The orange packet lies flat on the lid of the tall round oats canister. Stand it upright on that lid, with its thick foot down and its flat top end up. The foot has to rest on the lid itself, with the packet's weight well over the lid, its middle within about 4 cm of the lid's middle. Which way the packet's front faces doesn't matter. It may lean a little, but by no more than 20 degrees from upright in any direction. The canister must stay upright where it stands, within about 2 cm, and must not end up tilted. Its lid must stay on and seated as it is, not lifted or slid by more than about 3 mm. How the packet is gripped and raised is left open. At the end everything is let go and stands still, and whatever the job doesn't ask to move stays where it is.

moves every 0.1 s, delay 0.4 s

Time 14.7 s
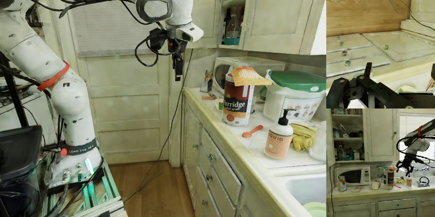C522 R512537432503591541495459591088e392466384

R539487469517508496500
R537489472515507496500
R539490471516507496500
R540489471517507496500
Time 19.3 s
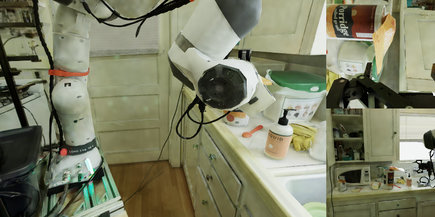C522 R564528388552509585503400508087e445469395

R527510538509507496485
R518506528505504498486
R514503524503502500489
R514501521501501501492
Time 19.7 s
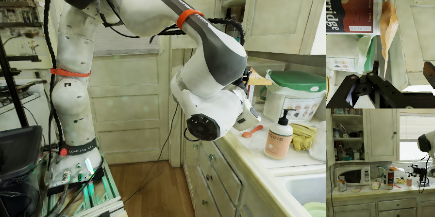C522 R572536397563491577493400493069e451471400

R514499519500501501491
R513501519
R510504515499501503460
R507506511499501503460
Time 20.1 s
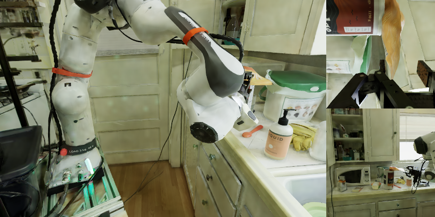C522 R578537405565483574489401487050e455474403

R505506508499501503460
R504506507499501503470
R504505507499501503480
R504504507499501503490
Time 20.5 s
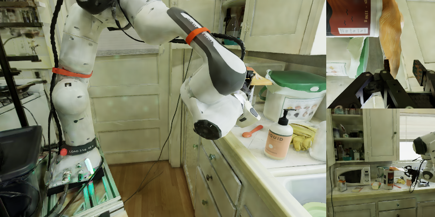C522 R580536408565481574487402486035e455474404

R503503507499501503500
R502502506
R500501504
R499501502
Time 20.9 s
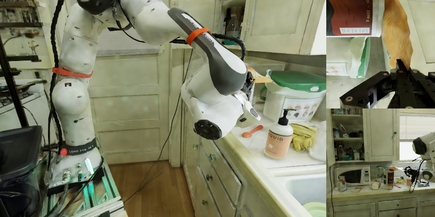C522 R581537409565482574488402487003e456474404

R498501500
R497501500
R497501499
R495492498496499501498
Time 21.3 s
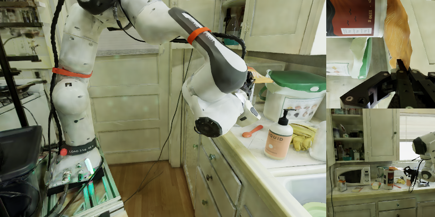C522 R582537410566484574489401488002e455474405

R494482497492499501498
R495469497484499502498
R496457497478498502498
R497452499475498502498
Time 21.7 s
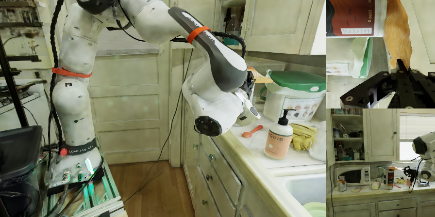C522 R582537410566484573490401488002e454473404

R497450501475498502498
R498453505476498502498
R498455509476498501498
R500458513476497501498
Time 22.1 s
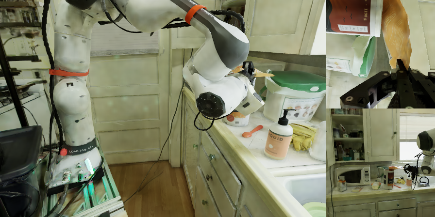C522 R582531410566498575493400504002e446469401

R501460517476497502498
R502463520476497502498
R502466521476498503498
R503471524476498503498
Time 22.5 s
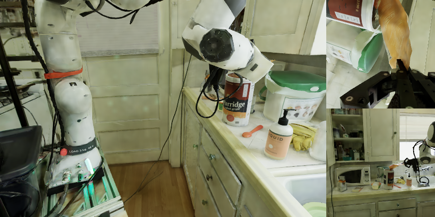C522 R582519411565522573496405532002e433465395

R503474525476498504498
R504479527476498504498
R505482527476498505498
R505487527475498505498
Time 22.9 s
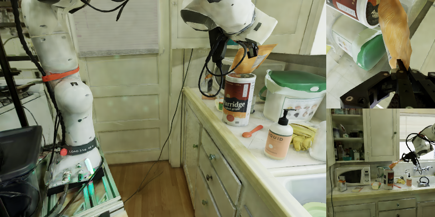C522 R582508415563542565497417556002e426463392

R506490527475499505498
R508495527474500506498
R510499526474500506498
R512505526473500507498
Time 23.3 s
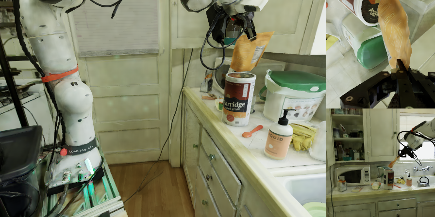C522 R582500424561558553497435576002e424463393

R512510525473500509498
R511513515480501509498
R510514512482502509498
R509515508483502508498
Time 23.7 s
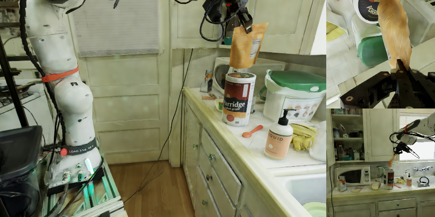C522 R582493434561570538495456590002e425463397

R507515507484502508498
R506515507485502508498
R505515503488502508498
R505515501490502507498
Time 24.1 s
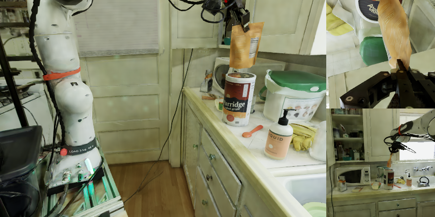C522 R584493442560577524495474596002e430464402

R505515500490502507498
R504515500489503507498
R503516501489503508498
R503516501490503507498
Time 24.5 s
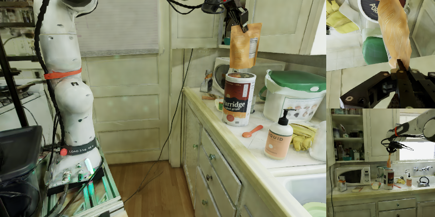C522 R584493446559579515495485599002e433465405

R503515498492503507498
R502515494494503507498
R502515492495503507498
R501514491496503506498
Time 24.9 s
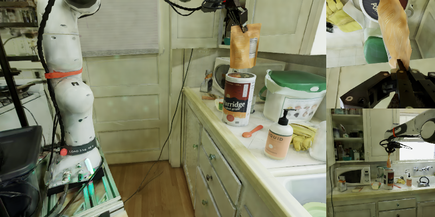C522 R585493448558581510495491599002e435465407

R501514490496503506498
R501514491496503506498
R502511492497502504498
R502507494498501503498
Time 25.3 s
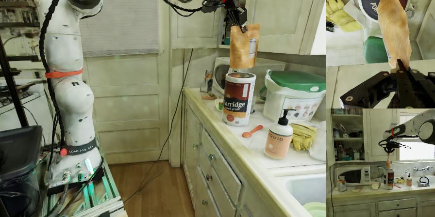C522 R585493450558581508495494600002e436466409

R501503497
hold
R498498500
R498498500
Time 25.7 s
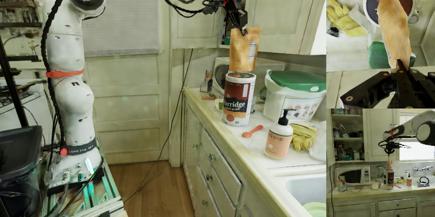C522 R586496448554584504497497600002e438467410

R498499500
R498500500
R498501501
R498501501
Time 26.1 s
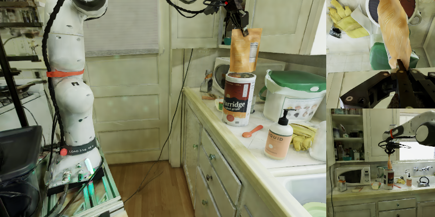C522 R586497447553585503498497600002e439467410

R498501501
R498501501
R498501501
R497505501502499500498
R496509501504499500498
R495513501506499500498
R496515501506499500498
R497513501506499499498
R498511501505499498498
R499508502503499497498
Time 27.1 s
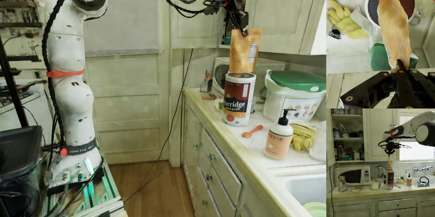C522 R586498447552585504498496600002e439467410

R499506502503499497498
R499505502502499498498
R499505502
R499505503502500498540
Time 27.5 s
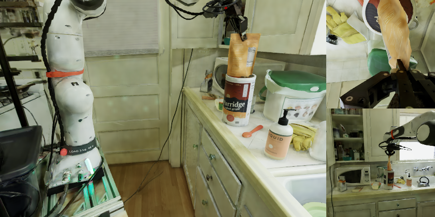C522 R585502447551586507498493600002e438467409

R499504503502500498540
R498504503502500498540
R498503502501500499540
R493495502501500499532
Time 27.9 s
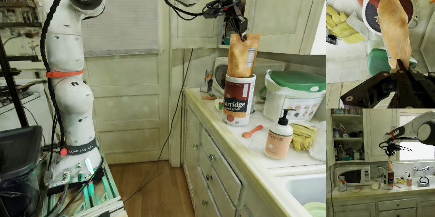C522 R585502447552585508498492600004e438466409

R490487501501500499523
R482474500501500499513
R475464498
R467456495
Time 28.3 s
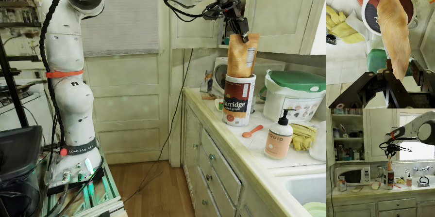C522 R585503447552585508498491600039e437466408

R462451493
R471463494
R482477496498502502500
R492492498498503502500
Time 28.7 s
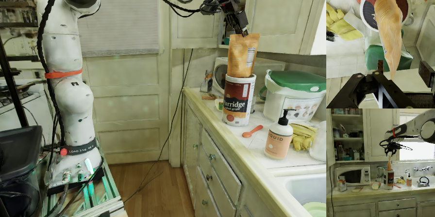C522 R582496447554583511497489599058e434465406

R499500499497503502500
R501502500497503502500
R502502500497503502500
R503501501498503501500
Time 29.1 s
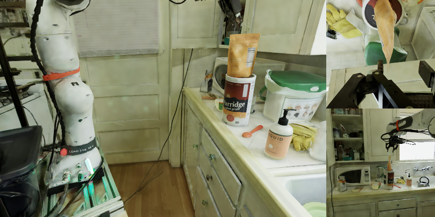C522 R573485446554583513495488599058e428463402

R504499501
R503498500
R502498499
R501498499
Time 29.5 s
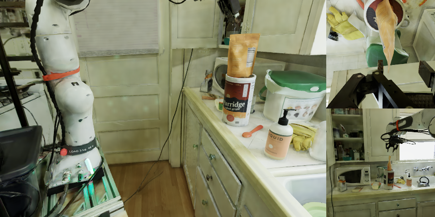C522 R573485446553584511496490599058e428463402

hold
hold
hold
hold
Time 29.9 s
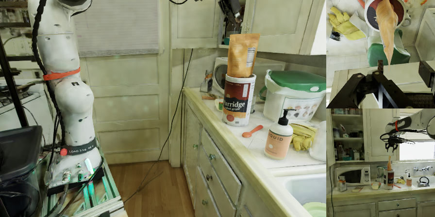C522 R573485446553584509498491600058e429464403

hold
hold
hold
hold
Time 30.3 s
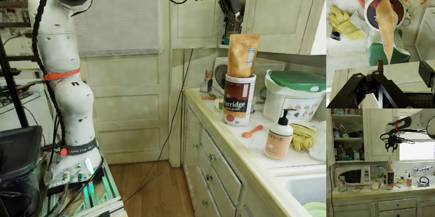C522 R574485446553584509498491600058e429464404

hold
hold
hold
hold
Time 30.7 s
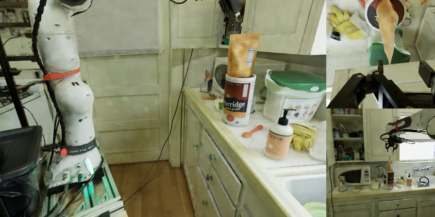C522 R574485446553584509498491600058e429464404

hold
hold
hold
hold
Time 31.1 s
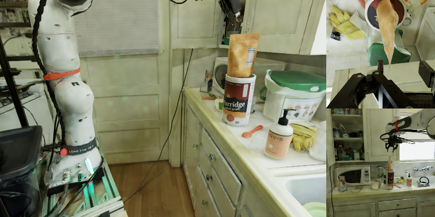C522 R574485446553584509498491600058e429464403

done
